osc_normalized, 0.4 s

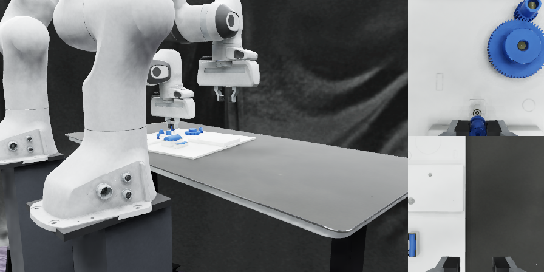R 450 -121 169, 0 0 -100, 17 -99 0, 27. L 500 203 44, 3 0 -100, 17 -99 0, 13. Camera -312 -802 235, 69 70 -18, 72 -70 0

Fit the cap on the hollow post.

[0.000, 0.000, 0.000, 0.000, 0.000, 0.000, 0.28, 0.002, 0.003, -0.006, 0.000, 0.000, 0.000, 1.00]
